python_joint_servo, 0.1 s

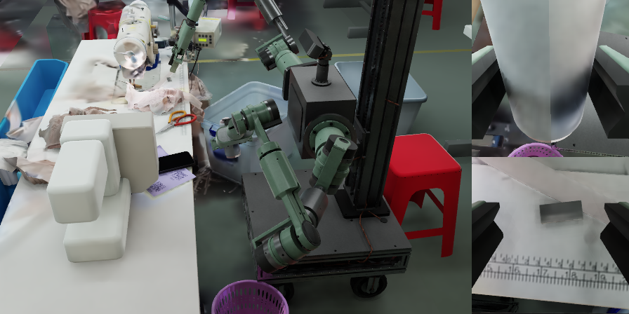R joints 65 35 -36 -98 115 79 49, 468 -392 60, 43 6 -90, 8 -100 -3, 58. L joints -19 14 -30 -118 -142 72 7, 290 258 94, -1 -76 -65, -98 -11 14, 44. Camera 406 1498 892, -9 -82 -56, -99 11 0
right.servo_j([1.133, 0.615, -0.621, -1.718, 2.003, 1.375, 0.862])
right.gripper.move(0.058)
left.servo_j([-0.336, 0.238, -0.529, -2.056, -2.486, 1.254, 0.124])
left.gripper.move(0.044)

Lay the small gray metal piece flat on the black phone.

right.servo_j([1.148, 0.598, -0.644, -1.756, 1.978, 1.349, 0.819])
right.gripper.move(0.059)
left.gripper.move(0.000)
